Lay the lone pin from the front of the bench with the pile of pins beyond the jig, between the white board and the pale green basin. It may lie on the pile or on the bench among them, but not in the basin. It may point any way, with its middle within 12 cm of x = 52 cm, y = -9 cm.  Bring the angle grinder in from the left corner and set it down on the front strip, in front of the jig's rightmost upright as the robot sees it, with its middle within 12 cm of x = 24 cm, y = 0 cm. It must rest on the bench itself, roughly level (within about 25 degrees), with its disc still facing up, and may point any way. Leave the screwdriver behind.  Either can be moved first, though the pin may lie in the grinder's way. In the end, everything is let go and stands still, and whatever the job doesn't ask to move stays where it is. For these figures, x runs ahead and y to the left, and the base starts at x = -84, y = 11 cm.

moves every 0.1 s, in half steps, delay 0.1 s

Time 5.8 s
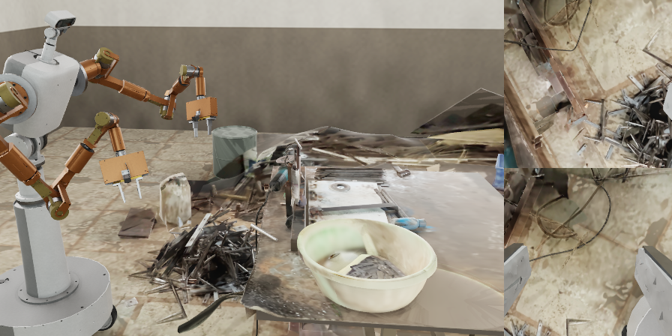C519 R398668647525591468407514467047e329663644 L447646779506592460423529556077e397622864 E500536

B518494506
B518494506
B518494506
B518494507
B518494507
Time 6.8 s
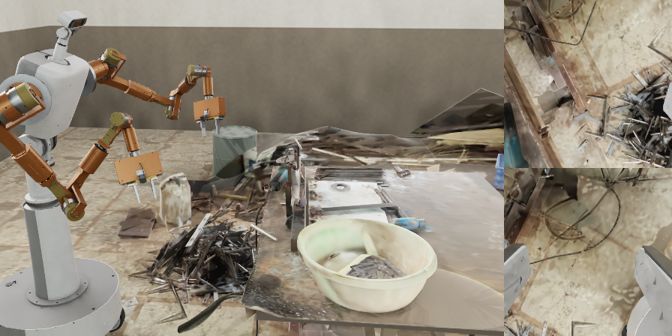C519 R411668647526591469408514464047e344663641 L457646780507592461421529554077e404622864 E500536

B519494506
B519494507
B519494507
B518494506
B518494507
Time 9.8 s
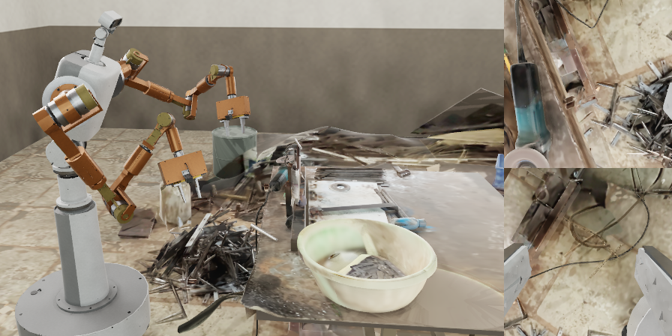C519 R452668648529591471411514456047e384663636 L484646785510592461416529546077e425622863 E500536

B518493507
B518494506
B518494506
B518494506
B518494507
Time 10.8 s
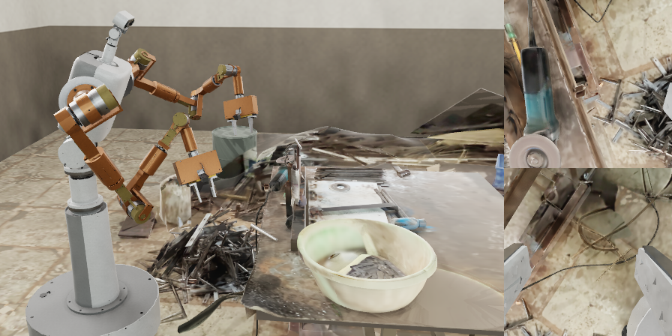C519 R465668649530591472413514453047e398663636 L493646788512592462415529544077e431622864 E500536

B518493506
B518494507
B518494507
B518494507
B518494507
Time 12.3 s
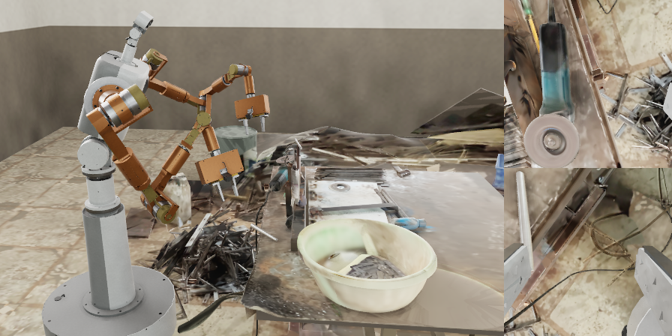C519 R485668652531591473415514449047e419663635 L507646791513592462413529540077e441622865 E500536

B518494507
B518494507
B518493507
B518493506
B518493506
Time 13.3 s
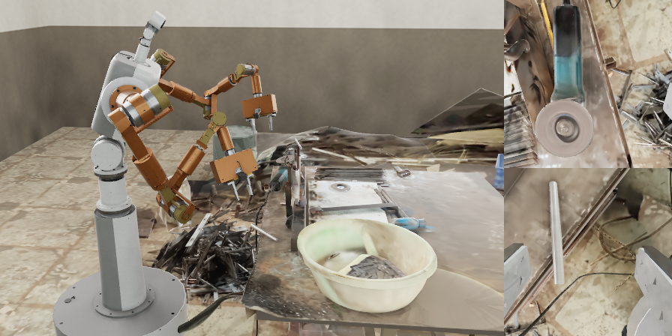C519 R498668654532591474417514447047e432663635 L516646794515592463412529537077e448622866 E500536

B518494507
B518494506
B518494506
B518494506
B518494507
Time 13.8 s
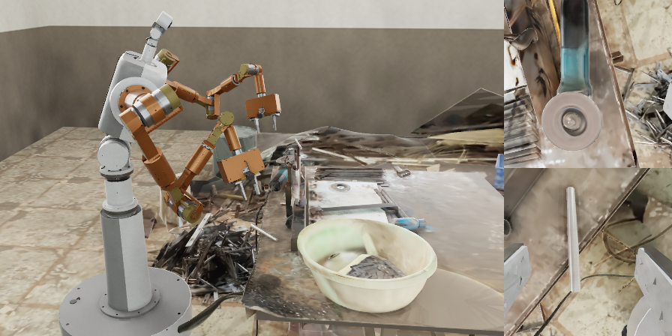C519 R504668656532591475417514446047e439663636 L520646796515592463411529536077e451622866 E500536

B513495505
B509497503
hold
hold
hold
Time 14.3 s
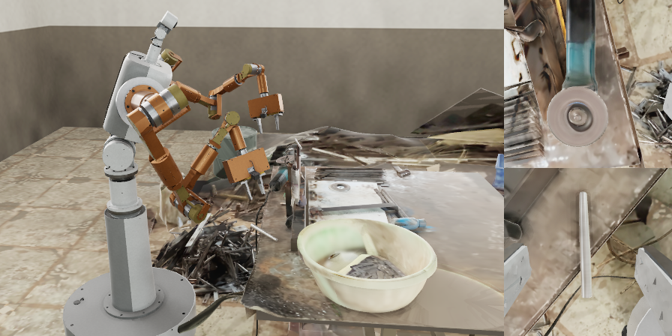C519 R508668656532591475418514445047e443663636 L523646796515592463411529535077e453622866 E499540

hold
hold
E477590
E477590
E490549
E499510
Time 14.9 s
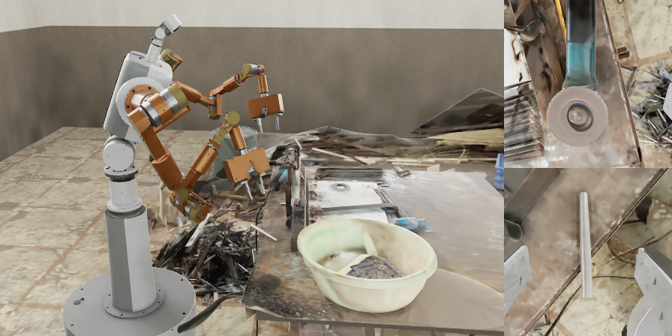C519 R508668656532591475418514445047e443663636 L523646796515592463411529535077e453622866 E496553

hold
hold
R502504504e504502496
R506516517500496500500e513506489
R511530531502492502500e525510476
R512546539504490504500e536514468
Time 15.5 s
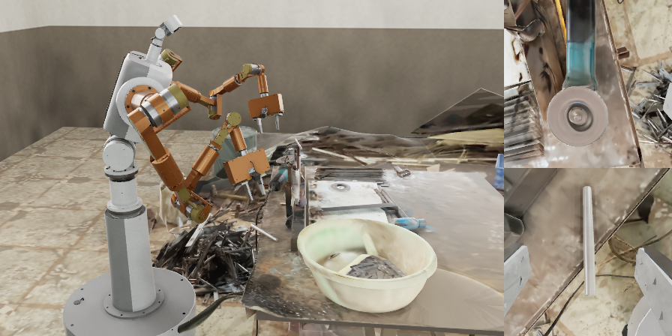C519 R509670659533592476419514443047e445664634 L523646796515592463411529535077e453622866 E495554

R508560541503492506500e543514458
R502574534503494510500e547514451
R497580526503494514500e552512449
R493582513500498516500e550510449
R490576503498502518500e545506452
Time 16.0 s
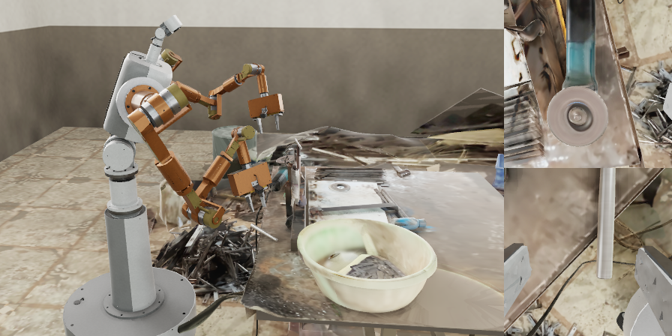C519 R509690668524595481421508440047e457667622 L523646796515592463411529535077e453622866 E495554

R489566493496502516500e540504460
R489550489497504514500e530502467
R493530491499504508500e518502480
R498512496e507500491
hold
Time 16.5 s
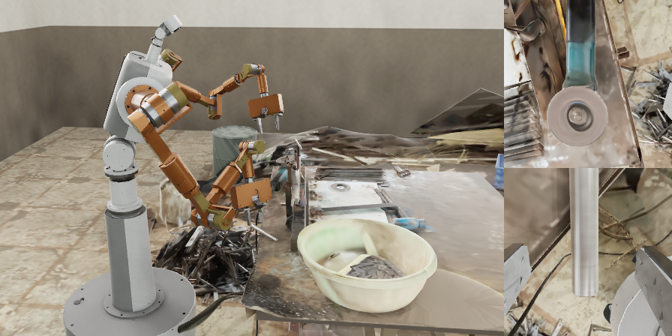C519 R507700667514597479419499442047e464668615 L523646796515592463411529535077e453622866 E495554

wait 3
R500502498
R502504498
R502504496
R502506496
R502506496
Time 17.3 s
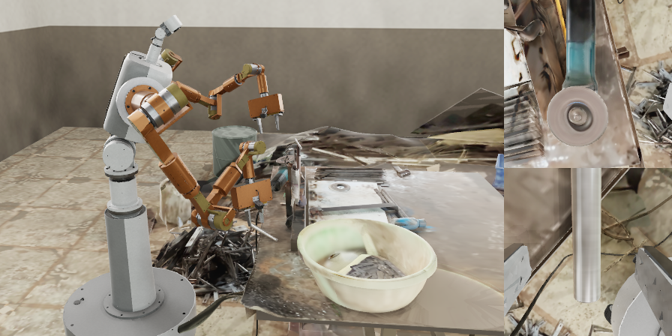C519 R507701667514597480419500442047e464668614 L523646796515592463411529535077e453622866 E495554

R500506496500498502500
R500506496
R502506496
R502506496
R502506496
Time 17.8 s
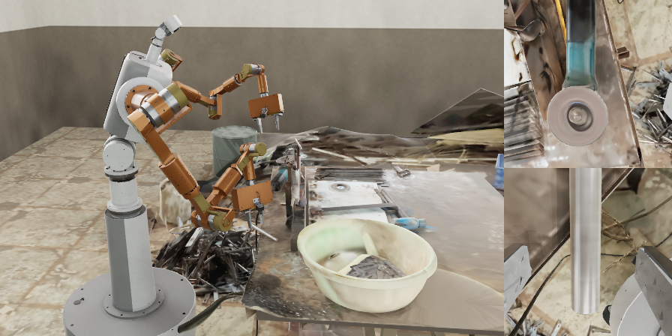C519 R507702666514597480419499441047e464668613 L523646796515592463411529535077e453622866 E495554

R500504496
R500506498
R500508498
R500506500
R500506500
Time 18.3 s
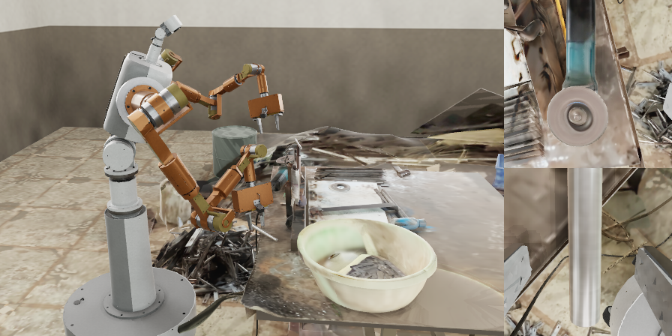C519 R508704665514597480419499441047e464669612 L523646796515592463411529535077e453622866 E495554

R500508500
R498508498
R498506498
R500506500
R500508500
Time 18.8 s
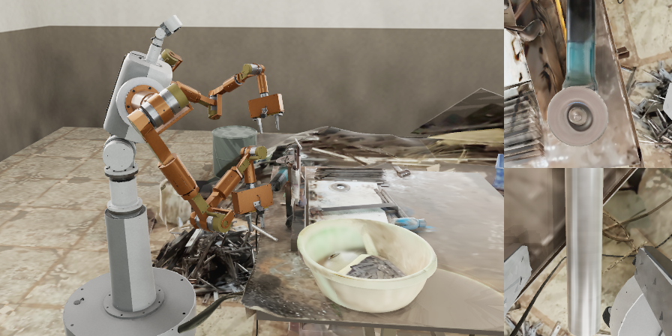C519 R508705665514597480419499441047e463669611 L523646796515592463411529535077e453622866 E495554

R500508498
R500500500
R500500500
R500500498
R498498498
R498498500
hold
R500498498500500500492
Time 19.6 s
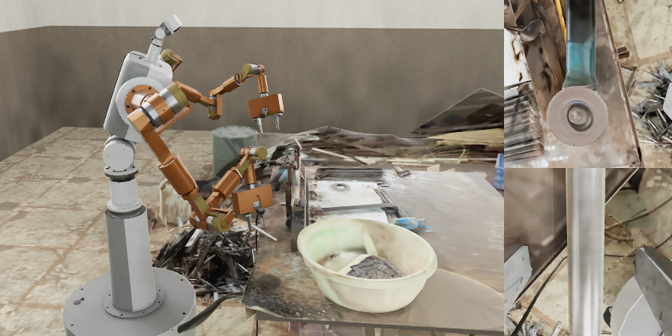C519 R508706665514597480419499441047e463669611 L523646796515592463411529535077e453622866 E495554

R498498498500502500492
R498500500500502500460
R500500500500500500460
R500500500500500500479
R500502500500500500486
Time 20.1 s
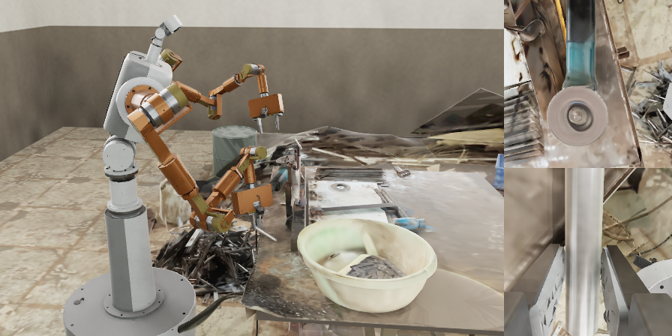C519 R508705665514597480419499442015e464669611 L523646796515592463411529535077e453622866 E495554

R500500500500500500486
R500500500500500500486
R501468488500492500490
R501436476498484500490
R520432462500476498490
R535442451500470498490
R540444444498468498490
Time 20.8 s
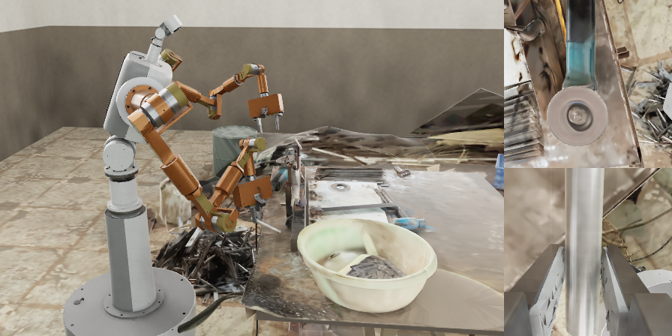C519 R511693658517597482430499428015e471667606 L523646797515592463411529535077e453622866 E495554

R540444444498466498490
R542444444500466498490
R540444444500468498490
R540444446500468498490e541482458
R540444446500468498490e538480460
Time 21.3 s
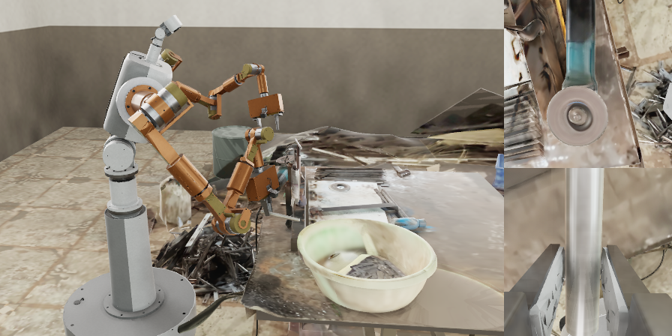C519 R521678644523597488457499410015e485663593 L523646797515592463411529535077e453622866 E495554

R543442450500470498490
R551440453498472498490
R561436460500478496490
R568434465502486496490
R572434469502488496490
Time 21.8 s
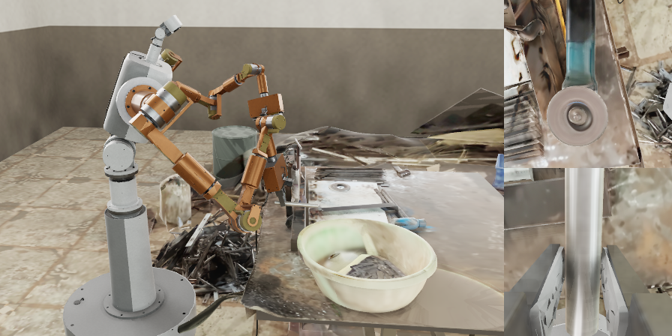C519 R535662632527596494479500402015e497655585 L523646797515592463411529535077e453622866 E495554

R573434472502488496490
R544462485500492498490e526478501
R515488496e503498508
hold
hold
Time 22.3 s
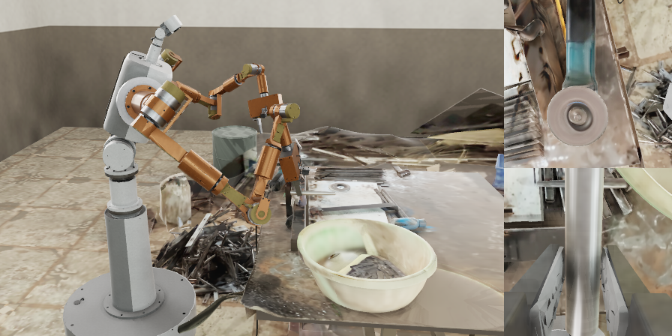C519 R544654629528596496485501401015e504650583 L523646797515592463411529535077e453622866 E495554

hold
hold
R507508507502502500490e493506505
R530526525508508501490e482518522
R556552544512514501490e465528543
R567582549512516503490e450538557
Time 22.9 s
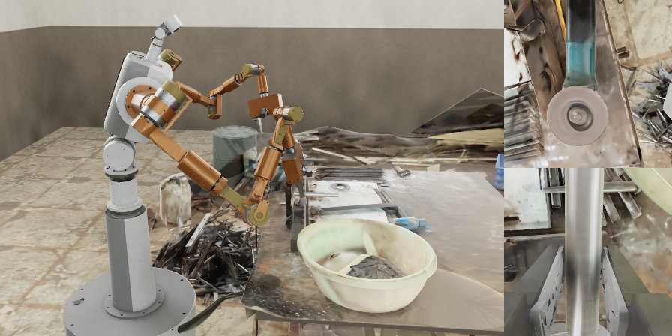C519 R549657632528596499480504402015e502652586 L523646796515592463411529535077e453622866 E495554

R568608545508518505490e439540566
R557626534502516504490e435538568
R538628524496512504490e437532560
R516610516493508505490e449522549
R505572511496502504490e467514531
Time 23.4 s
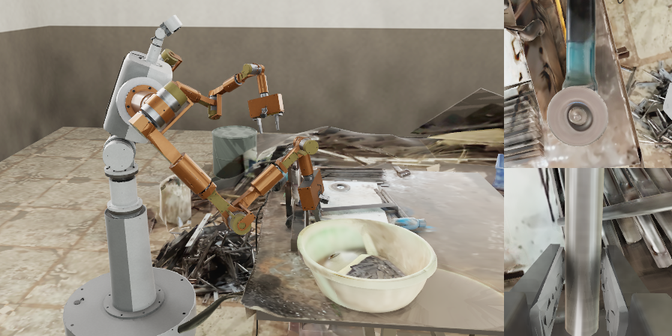C519 R564689641525597496467505406015e487661601 L523646796515592463411529535077e453622866 E495554

R499528506e487506513
R500506502
hold
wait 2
R500510498
R498522498500502502490
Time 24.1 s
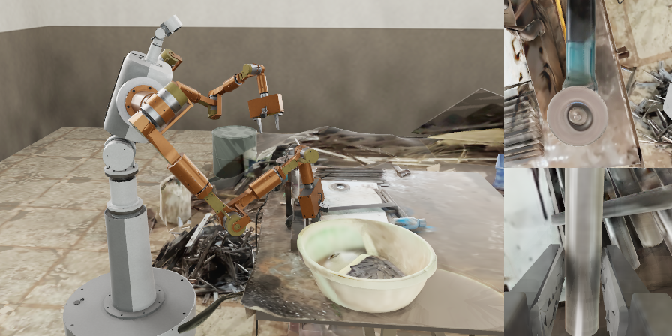C519 R564692642525597496467505406015e484662604 L523646796515592463411529535077e453622866 E495554

R500524498
R500524500
R498520500
R498516500
R500510500500500500516
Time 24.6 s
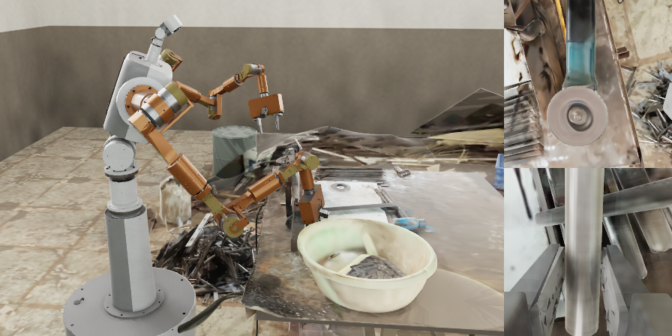C519 R563698642523597496466504406015e482663604 L523646797515592463411529535077e453622866 E495554

R500504500500500500516
R500500500500500500509
hold
hold
hold
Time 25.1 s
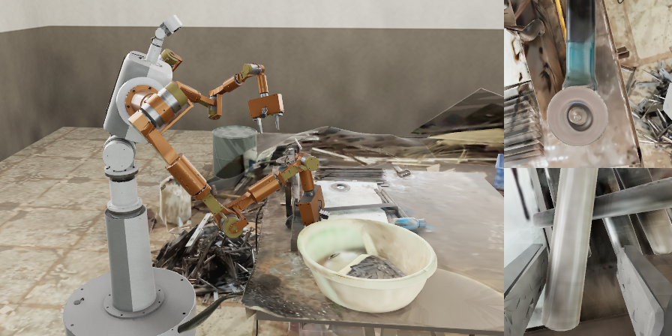C519 R564699642524597496466504406030e482663604 L523646797515592463411529535077e453622866 E495554

R490458503
R481414506
R481398494
R480400480500502498500
R481410456502506496500e518490498
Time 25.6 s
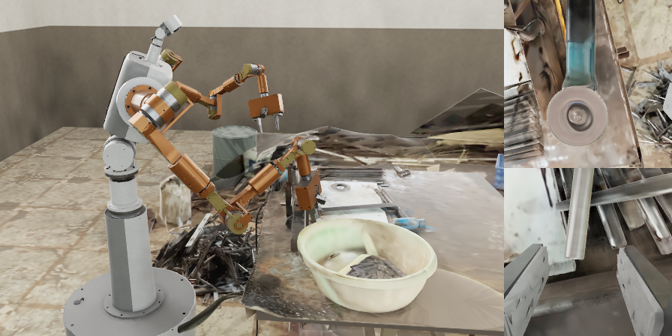C519 R559680641524597496466504406030e487660605 L523646797515592463411529535077e453622866 E495554

R482418440503510494500e513494487
R481424432503510494500
R484424428503510494500
R484424428501510494500
R483424430501508494500
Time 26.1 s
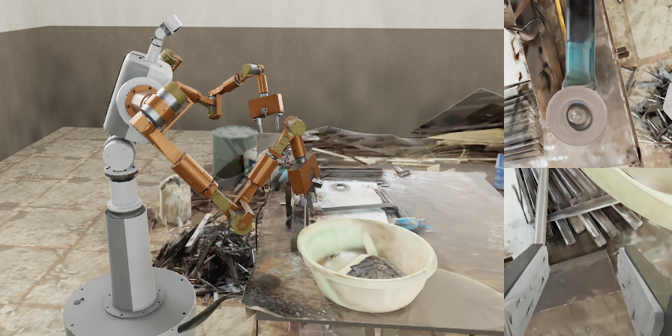C519 R554659623528596495458508410030e492658600 L523646797515592463411529535077e453622866 E495554

R490456459500504496500
R499488488
hold
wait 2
L509520495498500498500e494510497
L532572487498498496500e483530488
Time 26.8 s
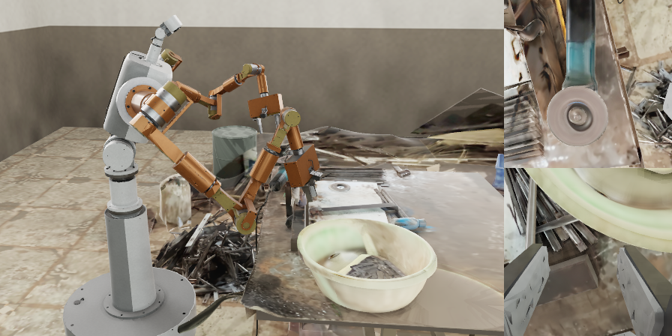C519 R553653618530595495456509411030e496655597 L523646796516591463411530534077e452623866 E495554

L546630483499496492500e472552477
L544662483501496490500e461564474
L530658487503498492500e461558474
L513608491503500494500e472540481
L500546496e485518492
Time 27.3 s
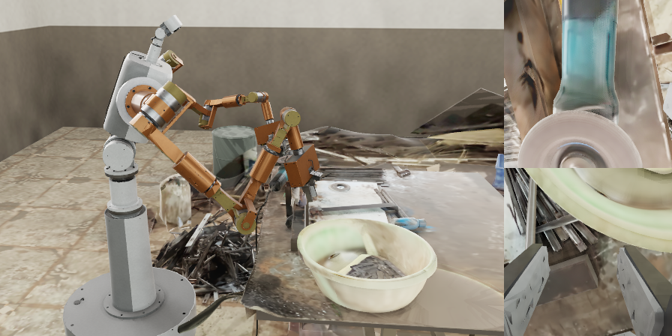C519 R553653618530595495456509411030e496655597 L533681792523590464413536533077e446634861 E495554

L498510498
hold
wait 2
L504510496
L507522493
L507526491
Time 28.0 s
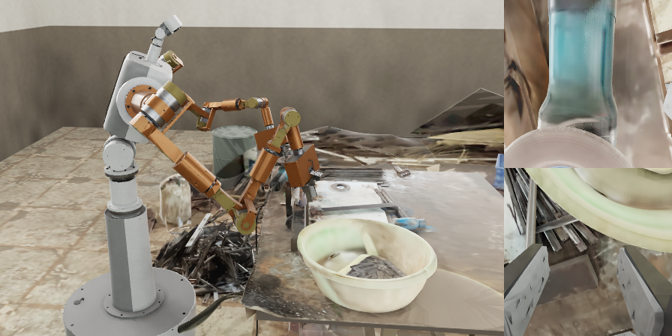C519 R553653618530595495456509411030e496655597 L534684792525590464413537533077e445637859 E495554

L507526491
L507526491
L507526491
L507518493
L505520490
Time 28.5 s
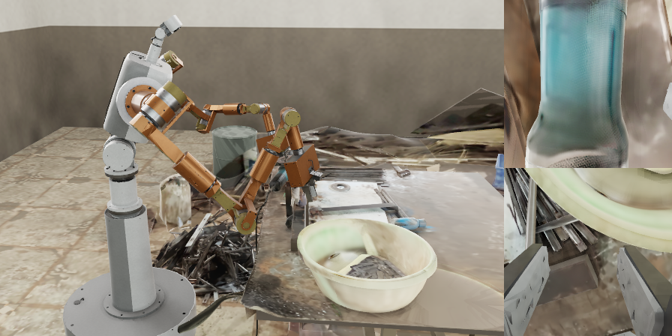C519 R553653618530595495456509411030e496655597 L536690789524590464413537533077e445639856 E495554

L507524491
L507526489
L505526488
L505526488
L507526491
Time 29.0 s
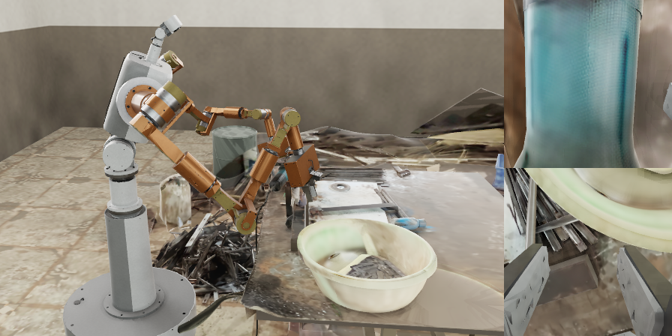C519 R553653618530595495456509411030e496655597 L538696787524590464413537533077e446641853 E495554

L507526489
L503516492500500500460
L500504498500500500460
L500500500500500500460
L500500500500500500460
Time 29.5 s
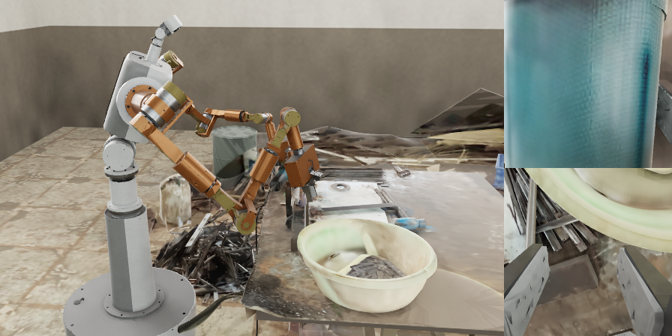C519 R553653618530595495456509411030e496656597 L539699785525590463413537533062e446642851 E495554

L500500500500500500460
L494484501
L488468503
L469462505500496500490
L459456506498490498490
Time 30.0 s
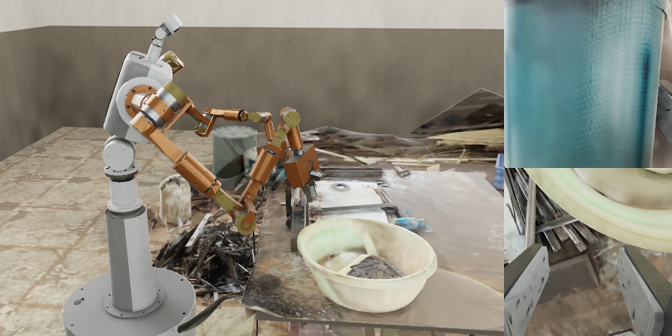C519 R553653618530595495456509411030e496656597 L534696786523591465412535532062e444642854 E495554

L451454509500490498490
L447456509500490500490
L453452489500490498490
L455446471500488498490
L465444446498488498490
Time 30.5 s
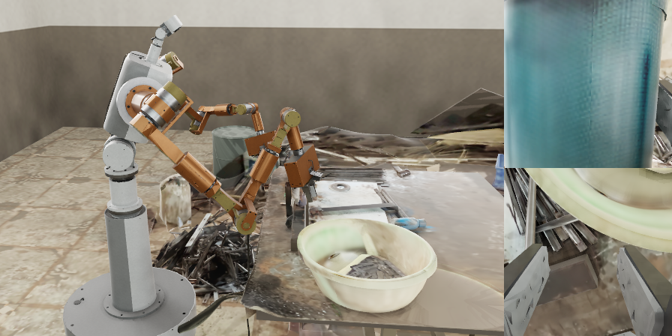C519 R553653618530595495456509411030e496656597 L522686786526591468409535524062e439642858 E495554

L475444429498488498490
L478442419498490498490
L481442417498490498490
L481442419500488498490
L481442419500488498490
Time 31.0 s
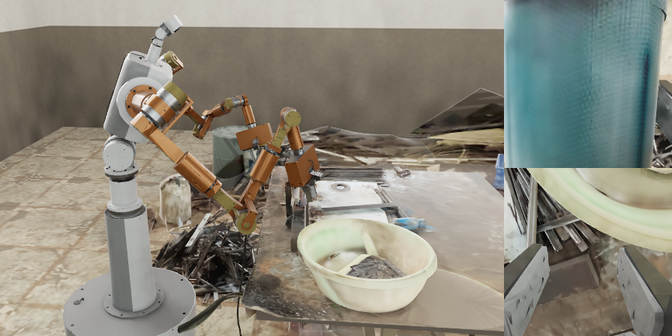C519 R554653618530595495456509410030e496656597 L513672766530591472407534512062e446645848 E495554

L491464451
L500484482e506506481
L502494500e497506494
L504496500
L502496498
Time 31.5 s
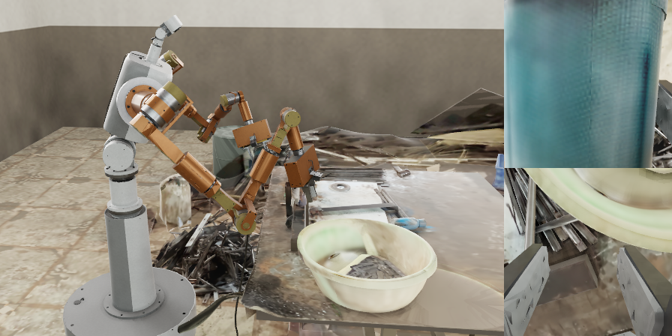C519 R553653618530595495456509411030e496656597 L512668760531591473407535509062e452647840 E495554

L502494498
L502496498
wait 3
L501500488498502500490e504498496
L505508450496502504490e522496478
L506518400493504507490e547490453
L503522356491506511490e568484429
L499526325491506513490e582474408
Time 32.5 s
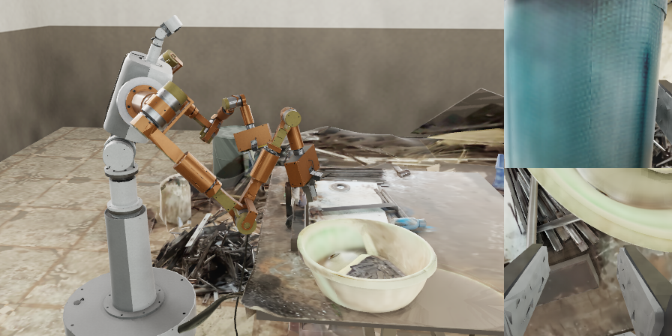C519 R554653619530595495456509410030e496656597 L513671742526591468405530509062e461644830 E495554

L491530304493506513490e590462391
L484534299495506511490e592448377
L481536307499504508490e587434369
L483538323506500503490e579420362
L490538346508496499490e567412360
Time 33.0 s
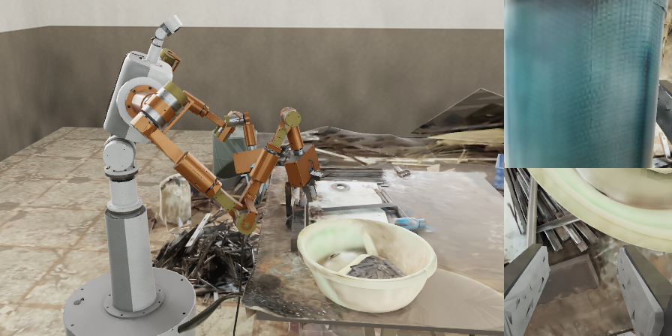C519 R554653618530595495456509410030e496656597 L509682693517592466403521510062e481631800 E495554

L502534369509494495490e551410367
L515528395509492489490e535412377
L527520418507492487490e521418394
L531512439505492487490e511430413
L531506459505492488490e505448434
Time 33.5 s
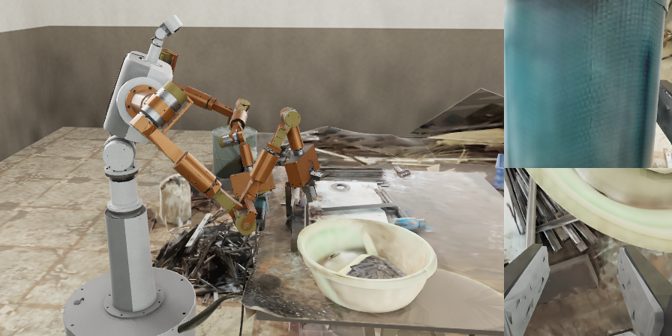C519 R553653618530595495456509411030e496656597 L513690667526593473404529505062e491613773 E495554

L521500476503496492490e500468460
L509496491e499486486
L504498500
hold
L504498502
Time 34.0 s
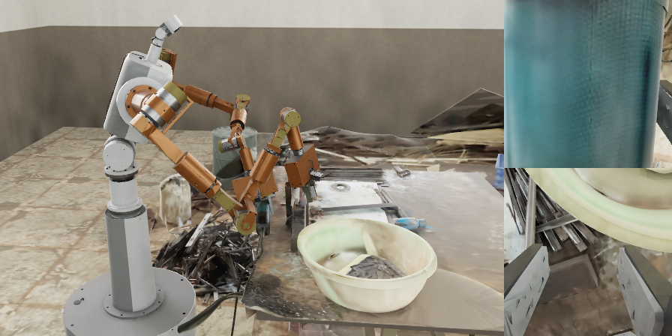C519 R553653618530595495456509411030e496656597 L515690664529592474405531504062e492607765 E495554

hold
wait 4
L508508499
L514518497
L514524497
L514524499500500498490
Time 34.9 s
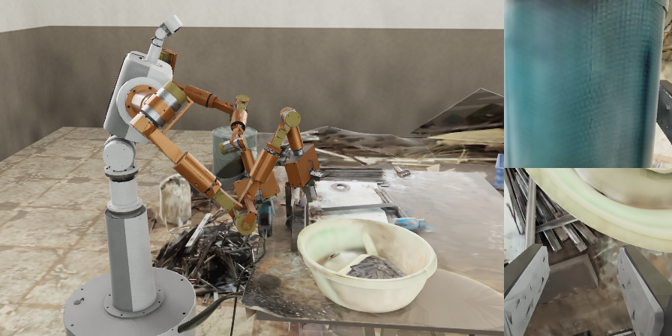C519 R553653618530595495456509411030e496656597 L518693664530592474405532503062e491608765 E495554

L512520499
L512522499
L510524499
L506518499
L502514500
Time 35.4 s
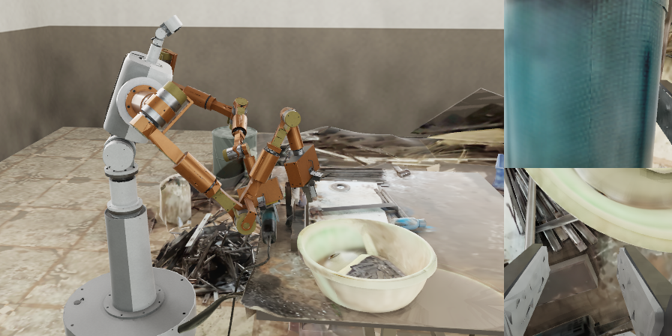C519 R553653618530595495456509411030e496656597 L521699663530592474405532503062e489611763 E495554

L500516500
L500510500500500500515
L498502500500500500515
L500500502502500500511
hold
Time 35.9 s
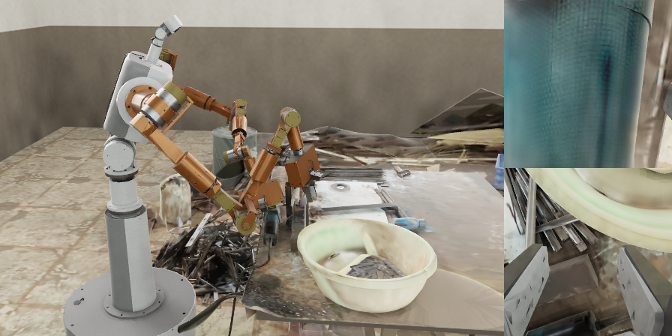C519 R553653618530595495456509411030e496656597 L521700662531591474406533502077e489612763 E495554

hold
hold
L489472509
L480444518
L478430520
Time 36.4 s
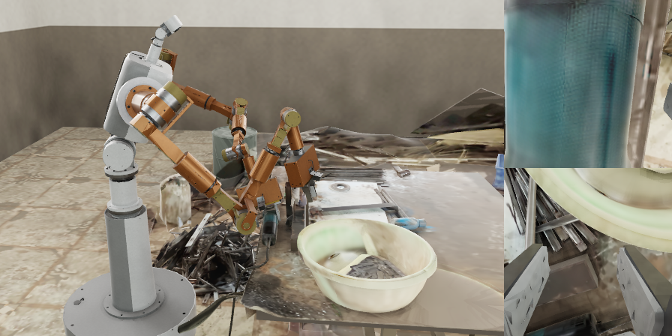C519 R553653618530595495456509411030e496656597 L518695664530592474405532503077e490609765 E495554

L482430522
L476424522
L470416521504500500500
L467412523506500503500e521434510
L465410522506500503500e519430508
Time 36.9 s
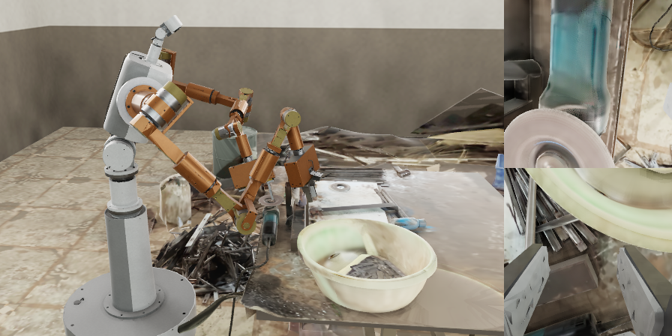C519 R553653618530595495456509411030e496656597 L511674669530592476405531503077e496598770 E495554

L465408524506502503500
L465408522506502503500
L482446514
L496482502
hold
